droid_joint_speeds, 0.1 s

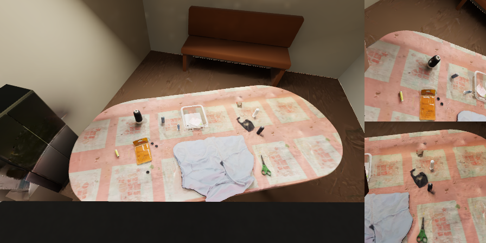R joints -93 58 143 -94 124 15, 327 -506 701, 78 1 -63, 2 -100 1, 75. L joints -94 -62 -142 100 -128 142, 329 525 705, 80 0 -60, 29 -88 39, 75. Torso joints 298. Base. Camera 23 1 929, 61 1 -79, 0 -100 -1

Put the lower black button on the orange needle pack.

[0.00, 0.00, 0.00, 0.00, 0.00, 0.00, 0.00, 0.00, 0.00, 0.00, 0.00, 0.00, 0.00, 0.00, 0.000, 0.044, -0.024, -0.08]
